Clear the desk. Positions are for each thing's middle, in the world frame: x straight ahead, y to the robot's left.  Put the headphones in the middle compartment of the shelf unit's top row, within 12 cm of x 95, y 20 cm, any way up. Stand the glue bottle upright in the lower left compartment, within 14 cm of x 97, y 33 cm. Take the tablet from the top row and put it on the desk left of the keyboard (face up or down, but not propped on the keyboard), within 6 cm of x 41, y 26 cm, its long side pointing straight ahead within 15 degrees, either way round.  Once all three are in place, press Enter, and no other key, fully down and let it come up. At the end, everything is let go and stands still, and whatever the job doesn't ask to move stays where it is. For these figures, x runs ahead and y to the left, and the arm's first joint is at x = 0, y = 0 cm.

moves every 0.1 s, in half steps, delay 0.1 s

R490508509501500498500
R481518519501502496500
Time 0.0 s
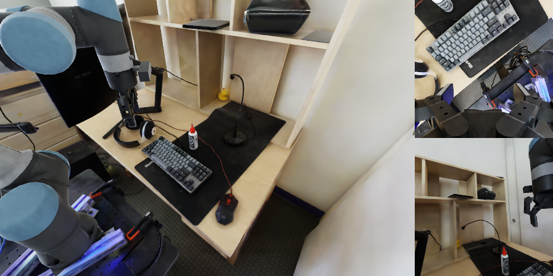C540 R438577362498600499520500402085

R459536539501502490500
R441554556503504486500
R416574579502506482500
R397590598503506478500
R383604612503508473500
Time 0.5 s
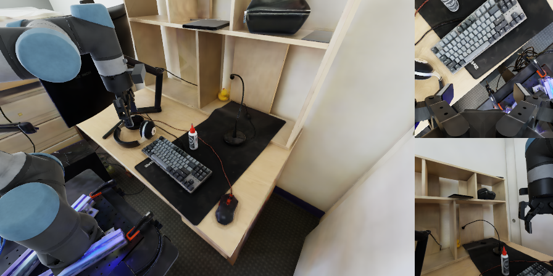C540 R434581367503600500519500402085

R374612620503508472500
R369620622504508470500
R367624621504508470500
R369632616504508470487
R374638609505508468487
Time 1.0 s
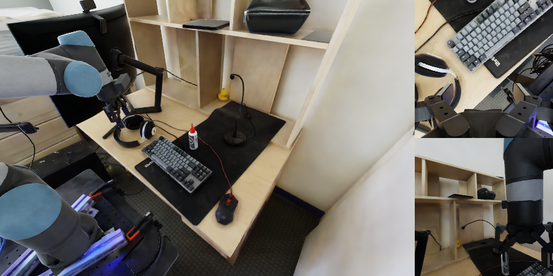C540 R415599387519598502514499401085

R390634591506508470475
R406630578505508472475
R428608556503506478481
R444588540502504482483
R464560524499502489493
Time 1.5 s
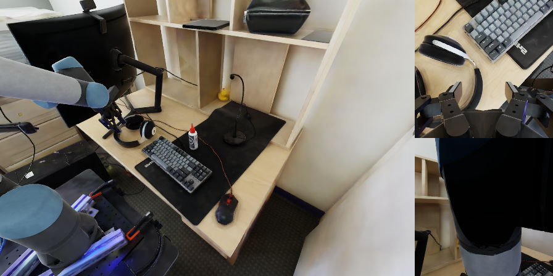C540 R399617402533594504510500401061

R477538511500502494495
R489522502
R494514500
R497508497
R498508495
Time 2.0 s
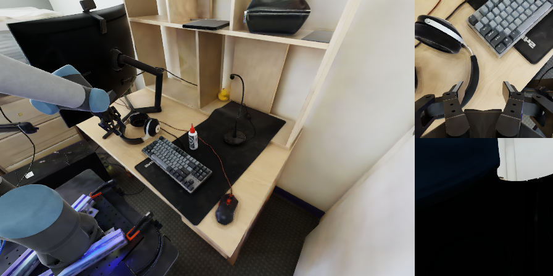C540 R396622404537593504509501400055

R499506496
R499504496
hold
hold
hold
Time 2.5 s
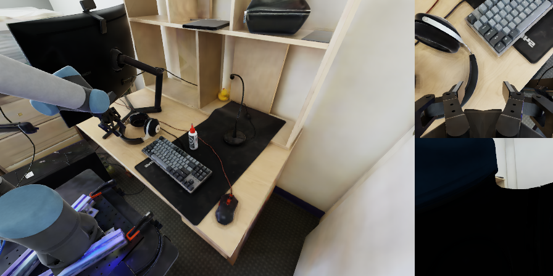C540 R396623404537593504509500400055

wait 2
R504510506
R511520510
R521544520500504500500
R531566527
R539588535500508500500
R544604538500508500500
R540604531500508500500
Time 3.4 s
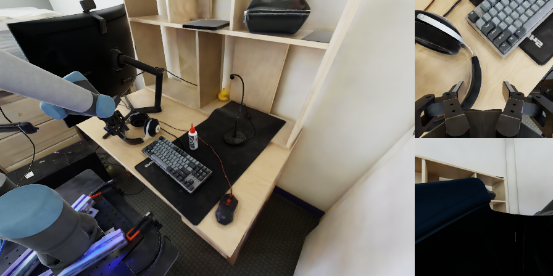C540 R399630407537593503507500400055

R533602522
R525586515
R518572508
R511548504500500500460
R508530501500500500460
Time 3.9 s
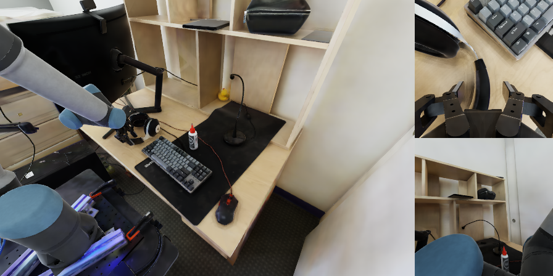C540 R403644410537593502505500400055

R506516500500500500460
R504508499
R504504501500500500460
R502504501500500500472
R502502501500500500481
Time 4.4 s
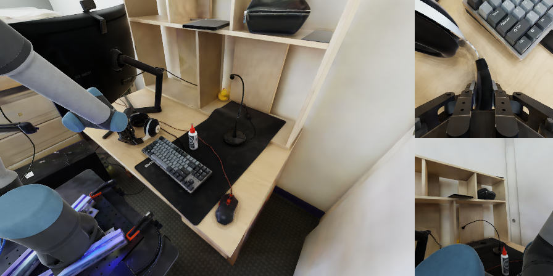C540 R404647410537593502505500400018

R502502501500500500482
R500502500500500500482
R500500500500500500482
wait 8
R503484499
R504468499
R513434500
R523404501
R542390508
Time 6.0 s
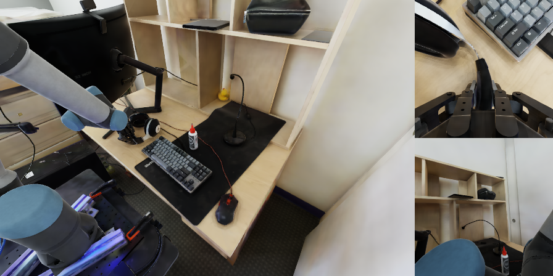C540 R404644409537593501505500400018

R559384514
R560400516
R557416518
R542440514
R528460512
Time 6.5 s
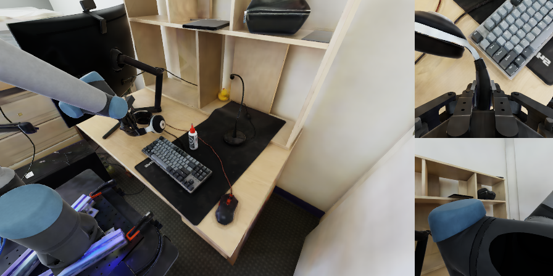C540 R412630410537593501505499400017

R516476510
R510484508
R506488506
R504490506
R502494505
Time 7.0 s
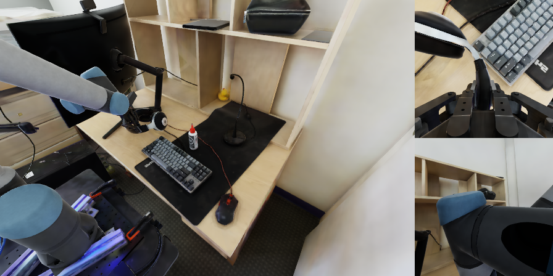C540 R414627411537593501505500400017

R499498502
R499500502
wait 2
R513502506
R528500512500496500490
R560500523503492499490
R586500532503486499490
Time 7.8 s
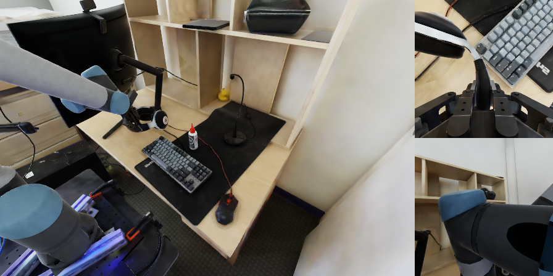C540 R416626412537593503505501400017

R621500548505482498490
R646500561505476498490
R659504578507476498490
R664506590507474498490
R652514605507476498490
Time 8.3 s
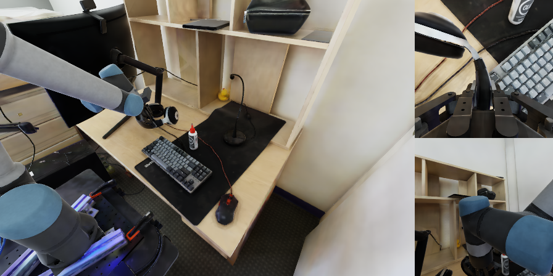C540 R434625420538592509515504401017

R641518614505478498490
R625526621505480498490
R615530626505482498490
R596546615503484499490
R581560602503486499490
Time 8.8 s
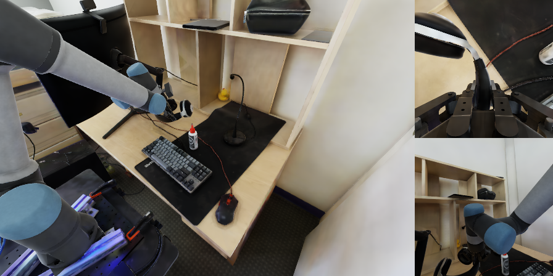C540 R454627438537591517526507404017

R557572573503490499490
R540580550500494500490
R524584529
R515586518
R509580510
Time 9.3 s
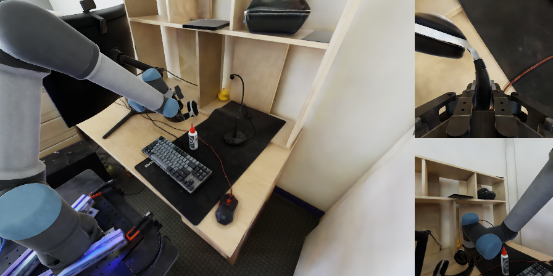C540 R463636449537591520531508405017

R506574506
R504556501499500502528
R503542499499500502528
R501528498497500501528
R499520496497500501528
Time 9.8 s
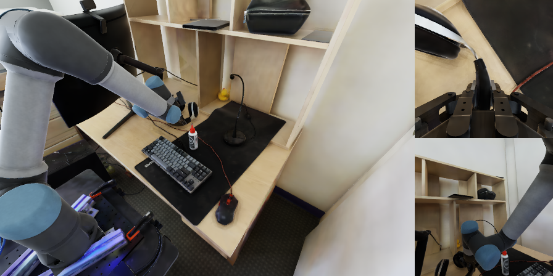C540 R464644451537591520531508405020

R499516496497500501521
R499512496497500501507
R499510496
R499508496
R499506497
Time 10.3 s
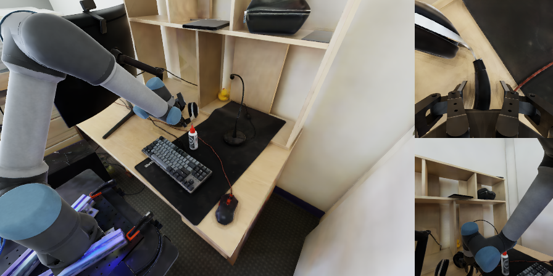C540 R464646450537591520531508405045

hold
hold
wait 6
R498482499
R498466499
R494430498
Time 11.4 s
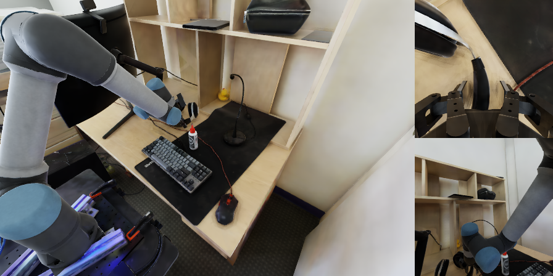C540 R464647450536591519531507405045

R494400498
R495366496501494492500
R497340497499488485500
R504336495497474467500
R510338495493462453500
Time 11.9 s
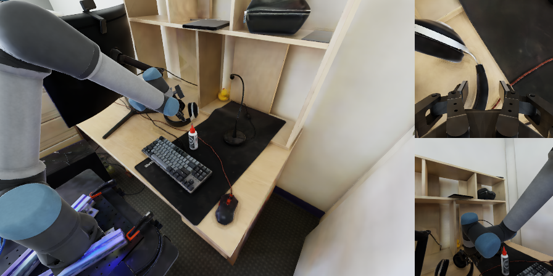C540 R463633449538590519533506406045

R517340493490448437500
R522340493487440428500
R524338491485436421500
R525336489482432416500
R525336489483432414500
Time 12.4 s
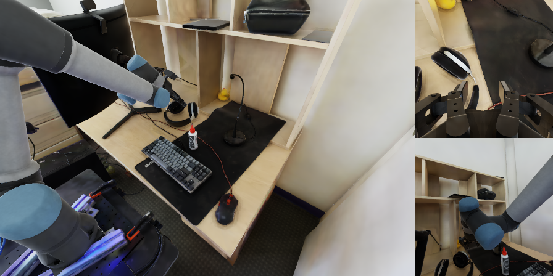C540 R466609448558576528556487418045

R525336489483432414500
R526334492483430414500
R528334493483430414500
R528334497484430412500
R532334500484430412500
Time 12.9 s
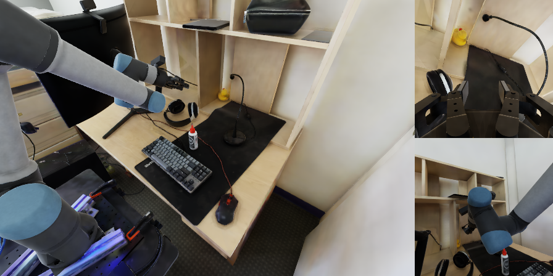C540 R470586447573550547568452445045

R533334503484432412500
R536334506484432412500
R537336509484432410500
R537336510484430410500
R537338510486432413500
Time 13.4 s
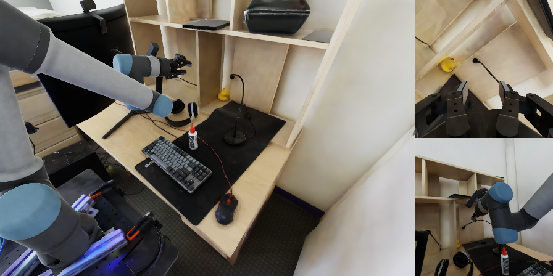C540 R476562448567523570555420474045

R535340510485432414500
R531352509487438421500
R529362508487444428500
R523382506490452437500
R520398505491458446500
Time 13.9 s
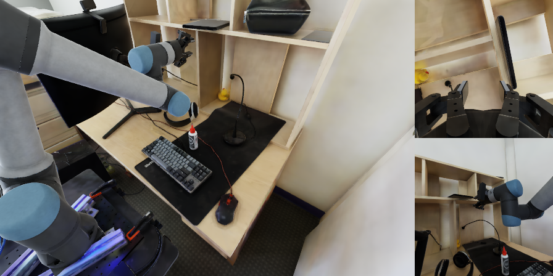C540 R482541451545506589523403495045

R514420503495468458500
R510438501496476469500
R506458500498484480500
R504474499498490487500
R504484499498496493500
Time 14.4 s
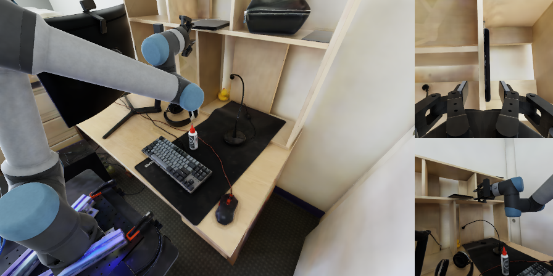C540 R484530451531501595503400500045

R502490501
R502494501
R502494501
R500492500
R500494500
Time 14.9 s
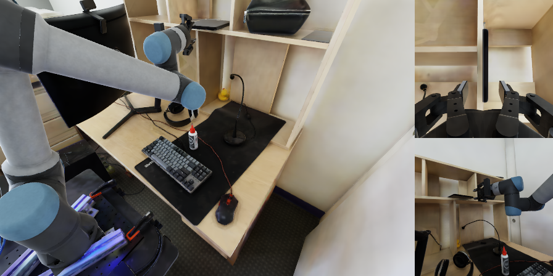C540 R484529451530501595501400501045

R501496498
R499496497
R499498497
hold
hold
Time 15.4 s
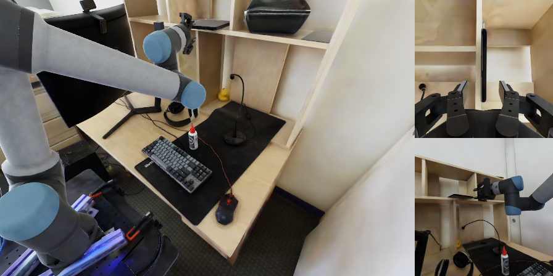C540 R484528451530501595500400501045

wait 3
R504502514
R508502526
R516500552
R523500575
R531502600
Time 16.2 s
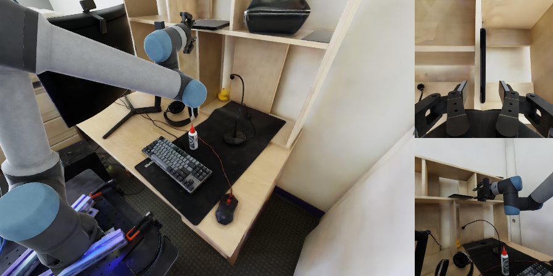C540 R485528453530500595500400500045

R536502616
R535504614
R532504608
R526504591
R521506575
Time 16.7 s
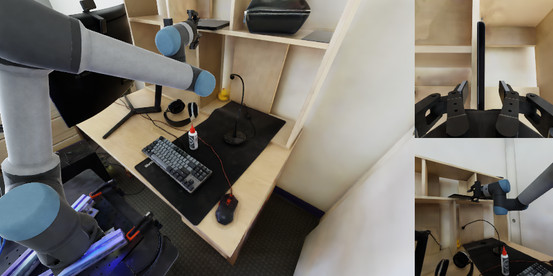C540 R490527468530500595500400500045

R513506553500498500460
R509506535500498500460
R505506523500498500460
R502506513
R501508511499500502468
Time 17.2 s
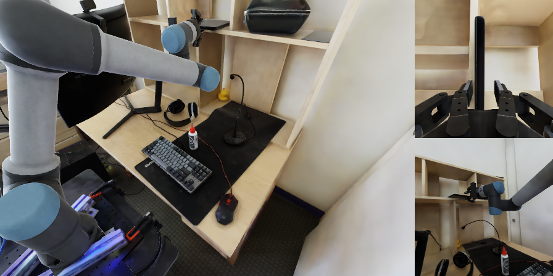C540 R492527475530500595500400500025

R500506506499500502482
R499502504500500500487
R497500501500500500487
R498498499500500500487
hold
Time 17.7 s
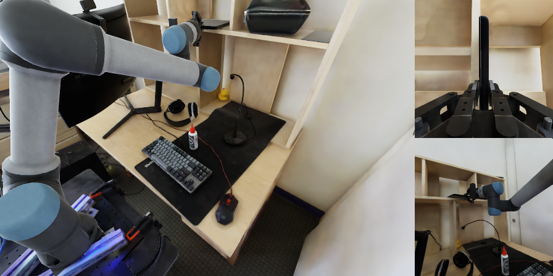C540 R492528477530501595500400500014

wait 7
R496486488
R492472480
R476466447
R464464420
R445472377
R430480347
R419486322
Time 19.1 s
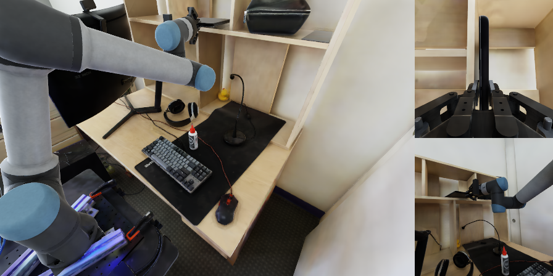C540 R488524468530501596501400501014

R411492309
R405496302
R402500299
R391520312497502501490
R379540323492504504490
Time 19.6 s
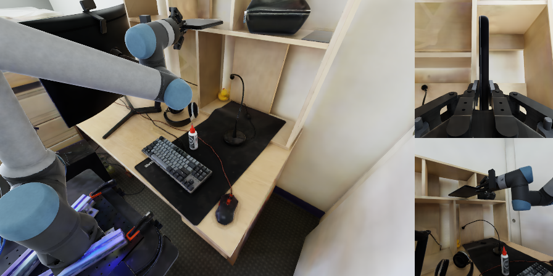C540 R476523442530501596501400501014

R367576359487508508490
R356604389482510511490
R351630421476514513490
R350646444473514516490
R347656458471516517490
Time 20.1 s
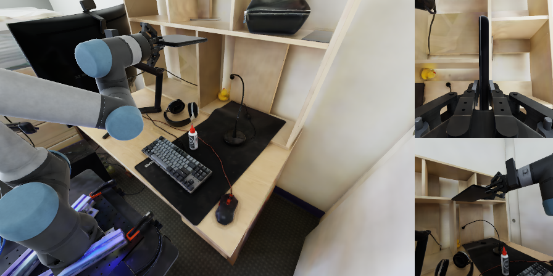C540 R454535419533509594506400508014

R347660464471516517490
R346662468469516517490
R346664468469516517490
R346664468469516517490
R346662468468516519490
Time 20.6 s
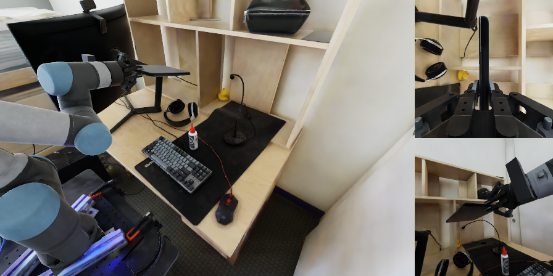C540 R431559414539527588517404522014

R348664469471516517490
R352664470471516517490
R357670472476514515490
R363674474479512512490
R379678477485508507490
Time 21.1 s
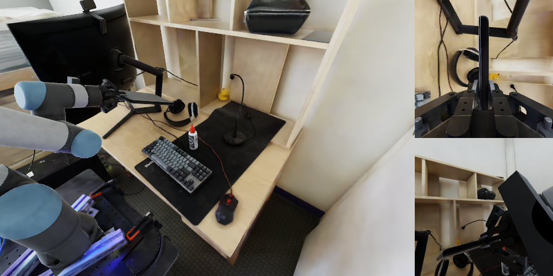C540 R410581410542543580527410534014

R391682479490506505490
R413668483495502502490
R431652485
R455622489
R473598493
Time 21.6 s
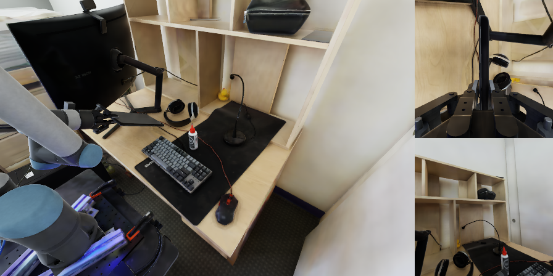C540 R392610407543550575532414539014

R485570495497502501514
R492550497495502502505
R494544494494502504509
R492542491494500506509
R489550488491500508509
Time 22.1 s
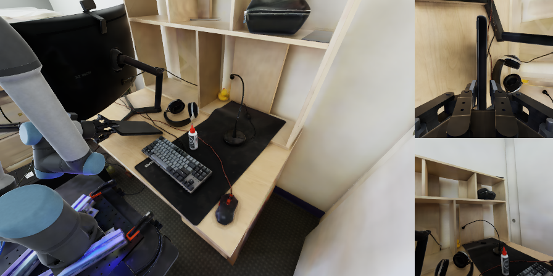C540 R390621406542552574533415541020

R486560485489500509509
R487570483486500510513
R487578483485500512513
R488582485485500512513
R490582486485500512513
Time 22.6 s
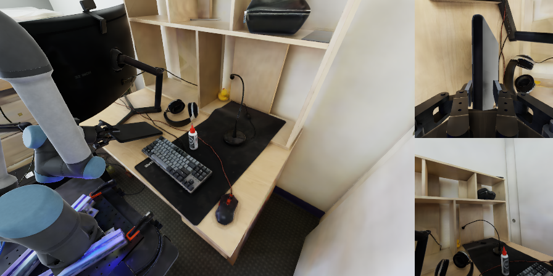C540 R388629404540558571536419545031

R491580489486500510508
R493578489488500511507
R494568492489502509500
R498560495491502508500
R494542492491502508500
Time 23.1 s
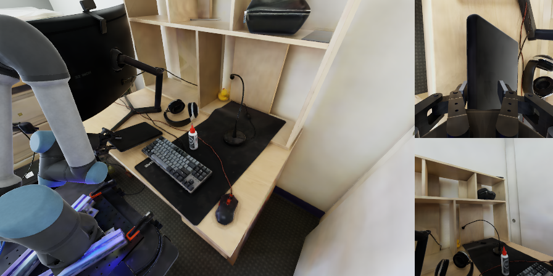C540 R386640402536564567541424551042

R492530487491500508500
R486518480489500509500
R483514477486500510500
R479508474485500512500
R478506471485500512500
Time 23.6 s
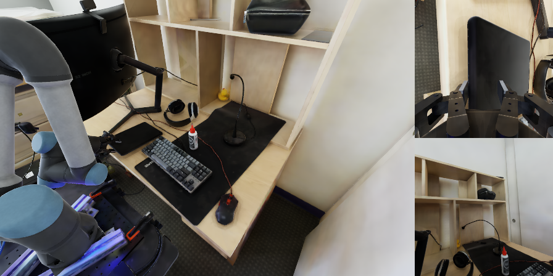C540 R385644400534569564544429555042

R478506471486500510500
R479504474488500511500
R486504480491500508500
R489504488494500504500
R494504494
